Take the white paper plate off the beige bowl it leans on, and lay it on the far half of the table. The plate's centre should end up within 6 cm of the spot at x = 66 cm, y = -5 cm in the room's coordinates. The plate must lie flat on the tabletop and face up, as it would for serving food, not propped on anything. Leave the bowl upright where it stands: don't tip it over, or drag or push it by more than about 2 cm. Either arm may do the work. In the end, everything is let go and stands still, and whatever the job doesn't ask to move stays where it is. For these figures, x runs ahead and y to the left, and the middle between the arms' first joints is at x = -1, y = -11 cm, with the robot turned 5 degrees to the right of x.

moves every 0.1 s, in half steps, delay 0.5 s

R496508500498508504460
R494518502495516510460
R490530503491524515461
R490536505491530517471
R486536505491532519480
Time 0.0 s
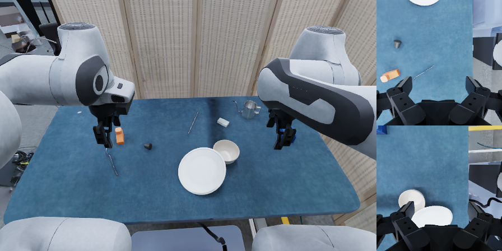C547 R567629359499600499498499400085e565543242 L441631359500600498496498400085e439544242

R486536503491530519490
R486536503491530519500
R488536505491532517500
R486536505491532517500
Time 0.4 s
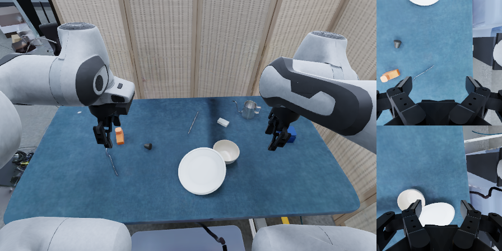C547 R565633359490599496484494401058e565542245 L441631359500600498496498400085e439544242

R486536505491530519500
R486536505491530519500
R488536505491530519500
R488536503491532517500
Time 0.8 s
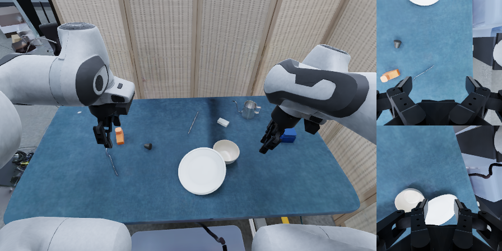C547 R562642360473596493460482410043e565539252 L441631359500600498496498400085e439544242

R488536505491532517500
R488536505491530517500
R486536505491530519500
R488536505491532519500
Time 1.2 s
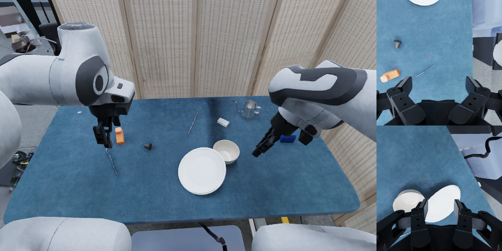C547 R559648361460592494446471421043e566538258 L441631359500600498496498400085e439544242

R486536505491532519500
R486536505491530517500
R486536507491530517500
R488536507491532517500
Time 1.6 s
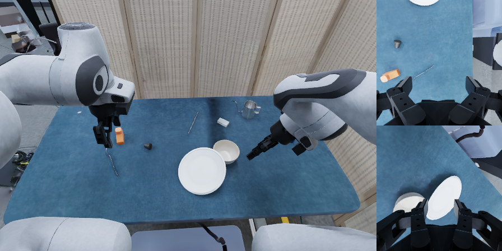C547 R557655361447585498434458438043e568537264 L441631359500600498496498400085e439544242

R488536505493532520500
R488536505493528518500
R490532505493526516500
R492522507495518512500
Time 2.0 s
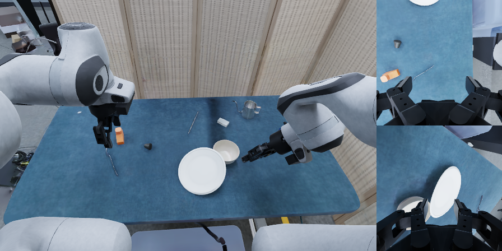C547 R554663362436577506428444459043e569536271 L441631359500600498496498400085e439544242

R494518504500510506500
R494516502
R496516502500504502500
R496516504
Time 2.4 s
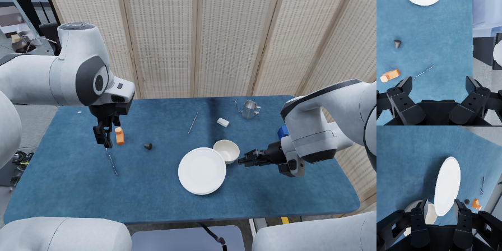C547 R552670363429569516429432479043e570536279 L441631359500600498496498400085e439544242

R496516504498504502500
R496514504
R496510504500502502500
R498506504
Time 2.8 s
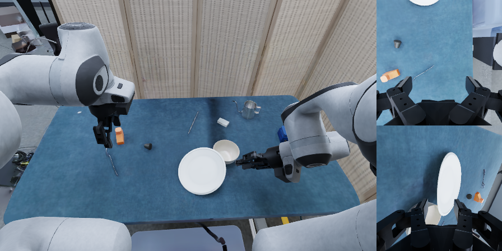C547 R550674363428566521431429486043e570536285 L441631359500600498496498400085e439544242

hold
hold
hold
hold
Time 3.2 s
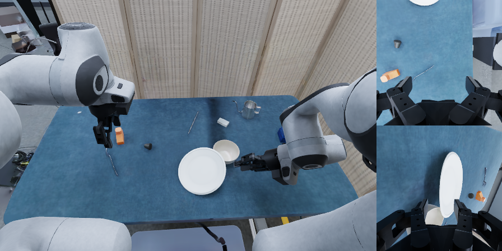C547 R550676364427565522432428488043e570537288 L441631359500600498496498400085e439544242

hold
R484514505
R467528510
R451544515
R449548519
R467530514
R477522509
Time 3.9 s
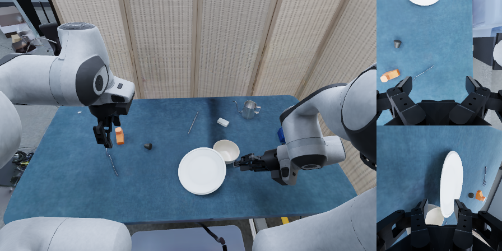C547 R549677364427565522432427488043e570537290 L441631359500600498496498400085e439544242

R477520511
R475524508500500500483
R480522507500500500483
R496504506500502500461
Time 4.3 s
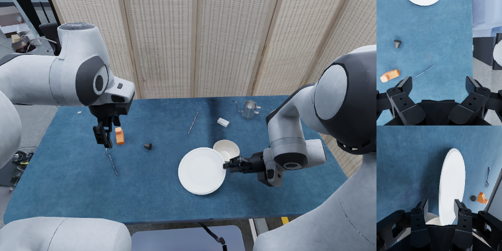C547 R539686367427565521432427488043e567540302 L441631359500600498496498400085e439544242

R500498500500502500470
R500498498500500500475
R500498498500500500481
R498482500500500500490
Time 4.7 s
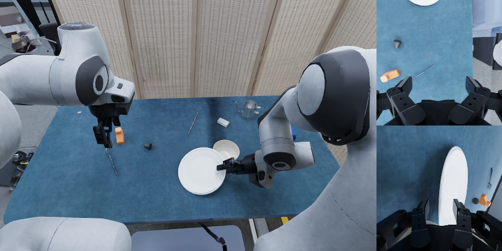C547 R535690368427565522432427488030e564542307 L441631359500600498496498400085e439544242

R498466502
R491444509498506502500
R485436515496512504500
R479444521496514506496
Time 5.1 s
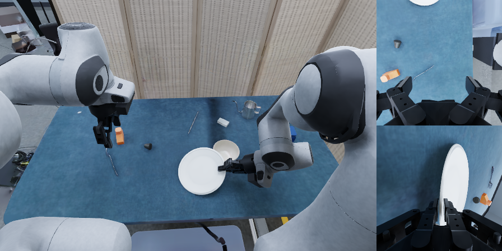C547 R535690369427564522433427488004e564542306 L441631359500600498496498400085e439544242

R474456524496514506496
R485480517498508502496
R496496506
hold
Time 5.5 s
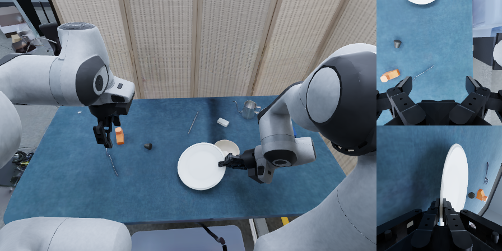C547 R534682371427563524433426491004e565540300 L441631359500600498496498400085e439544242

hold
hold
hold
R485496519498506504496
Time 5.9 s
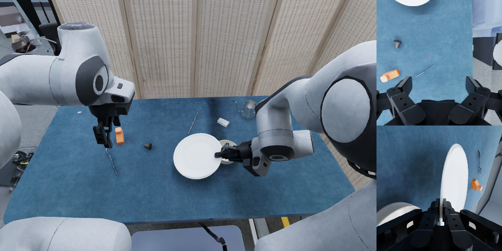C547 R530675374427562528435424497004e565538293 L441631359500600498496498400085e439544242

R468494538496512506496
R452496555496516504496
R450502557496516504496
R457502553498516504496
R458504555498516504496
R454506555496518504496
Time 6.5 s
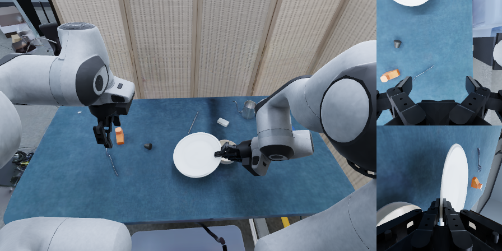C547 R527673378427560531437423501004e564538295 L441631359500600498496498400085e439544242

R452506555496516504496
R457508553498516504496
R458508555498516506496
R457510553496516504496
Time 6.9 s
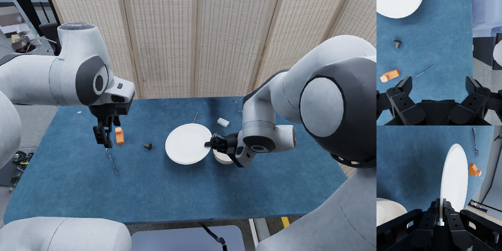C547 R518674389429559538440421511004e560540302 L441631359500600498496498400085e439544242

R455512553496516504496
R454512555498518504496
R457514551498516506496
R457520551496516504496
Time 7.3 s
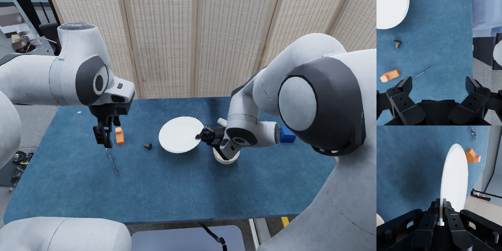C547 R510675399431558544444419518004e556543308 L441631359500600498496498400085e439544242

R457520553496516504496
R457522551496516504496
R459530547498516504496
R467536544498516504496
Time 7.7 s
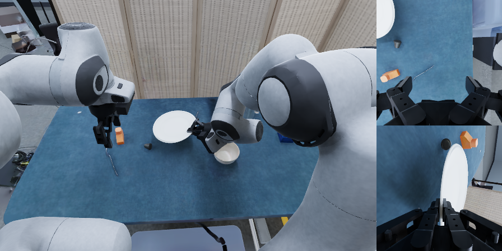C547 R500678411435556551451417528004e550548317 L441631359500600498496498400085e439544242

R470536538498514504496
R478524527498508502496
R487520517
R491520513
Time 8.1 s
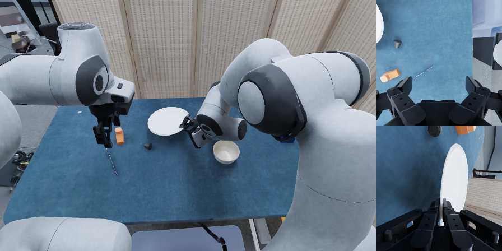C547 R492682421439555556458417536004e545555325 L441631359500600498496498400085e439544242

R491524511
R489520509
R492512507
R494506506
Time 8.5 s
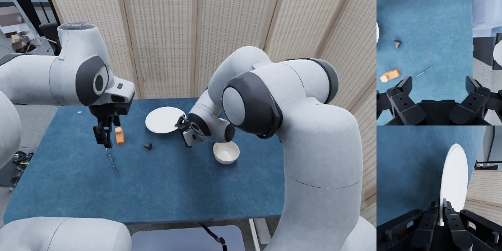C547 R487688427441555559462416539004e541562331 L441631359500600498496498400085e439544242

R496510506
R496512504
R496514504
R496510504
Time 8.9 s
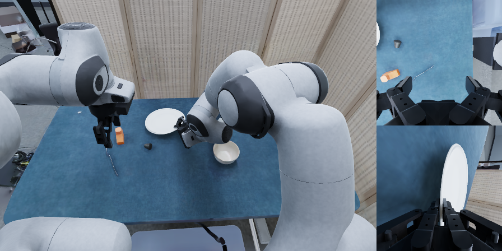C547 R486692428441555559462417539004e540564333 L441631359500600498496498400085e439544242

R496504504
hold
hold
hold
